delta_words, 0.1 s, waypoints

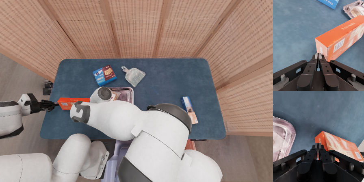R -324 789 188, -51 86 4, -79 -45 -42, 1. L -586 789 188, 52 78 35, 77 -25 -59, 1. Camera 861, 0 94 34, 100 0 0

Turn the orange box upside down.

R left 18 down 6 away 22 tipaway 10 ccw 8 tipleft 1 close 1 L left 10 down 5 near 10 tipaway 10 ccw 8 tipleft 1 close 1
